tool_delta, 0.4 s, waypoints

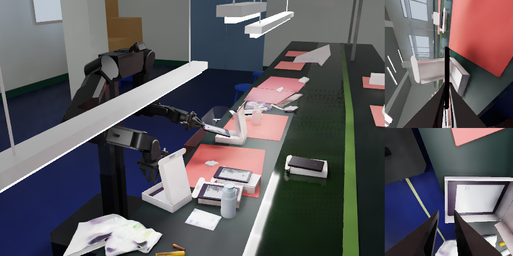R -171 754 1414, 5 100 -3, 79 -5 -60, 30. L 62 715 1994, 93 28 -24, -29 96 -2, 8. Camera 821, 0 34 94, 100 0 0

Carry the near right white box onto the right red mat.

R499496537502501501500 L415478515500534511492
